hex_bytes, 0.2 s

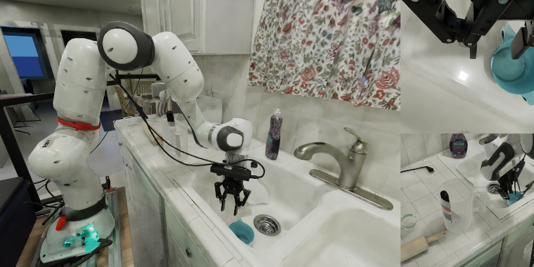R 110 535 539, -14 92 -36, 88 -5 -48, 47. Camera 658, 0 38 93, 100 0 0

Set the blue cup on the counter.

8077FE8457F17DB81B774
